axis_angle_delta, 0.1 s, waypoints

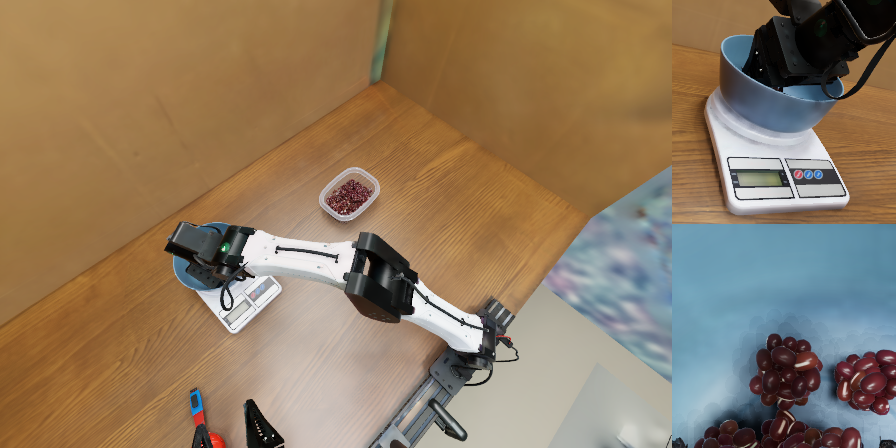R 538 57 81, 54 19 -82, 33 -94 0, 51. L 232 177 181, 93 -36 -9, -31 -88 35, 89. Camera 152 25 766, 33 -33 -88, -68 -73 1

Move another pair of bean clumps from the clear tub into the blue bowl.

right position: -0.7 -0.3 1.4; rotation: -0.20 0.82 -0.54 0.7; gripper: 5.0
left position: 0.0 0.0 0.0; rotation: 0.44 -0.72 -0.54 0.1
